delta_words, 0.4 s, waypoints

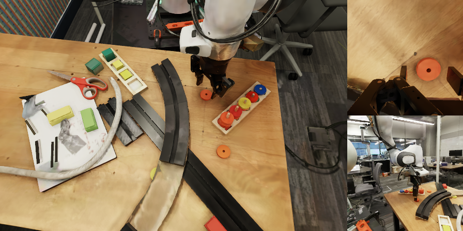R 103 505 348, 1 100 0, 64 0 -77, 56. Camera 535, 0 89 45, 100 0 0

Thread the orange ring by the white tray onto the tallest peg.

R right 1 down 15 near 6 tipaway 0 open 1
